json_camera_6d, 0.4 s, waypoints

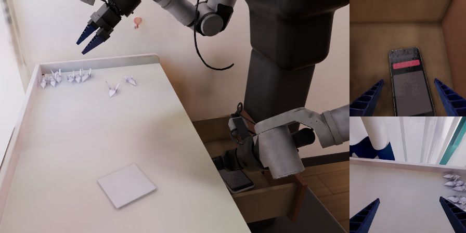R -292 -220 963, -73 69 3, -40 -46 79, 103. L 168 138 905, -17 23 96, 97 -14 21, 92. Camera 516, 0 -85 -53
{"right": {"position": [-0.292, -0.220, 0.963], "rotation": [-0.556, -0.563, -0.612, -0.404, -0.460, 0.790], "gripper": 0.103}, "left": {"position": [0.168, 0.138, 0.905], "rotation": [-0.183, -0.963, 0.199, 0.968, -0.141, 0.206], "gripper": 0.092}}

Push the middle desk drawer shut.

{"right": {"position": [-0.292, -0.220, 0.963], "rotation": [-0.556, -0.563, -0.612, -0.404, -0.460, 0.790], "gripper": 0.103}, "left": {"position": [0.161, 0.020, 0.817], "rotation": [-0.175, -0.964, 0.202, 0.970, -0.134, 0.204], "gripper": 0.092}}
